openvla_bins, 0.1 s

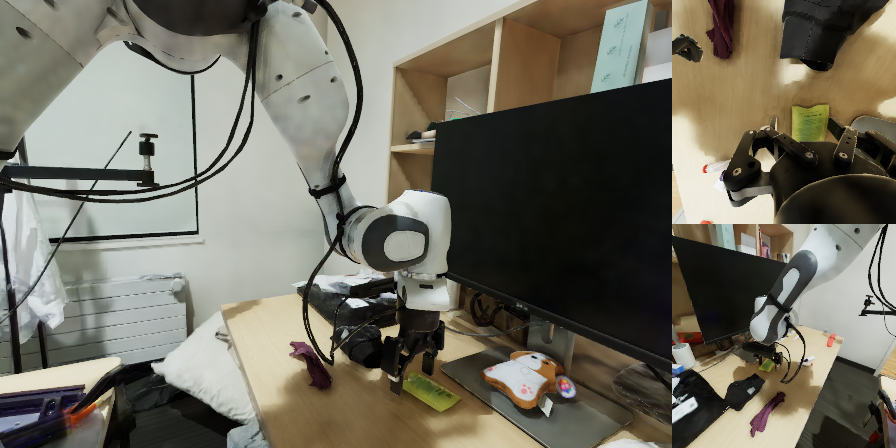R 139 288 592, -4 99 14, 77 -6 64, 87. Camera 387, 2 -99 -15

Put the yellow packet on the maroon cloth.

128 128 128 128 128 128 255
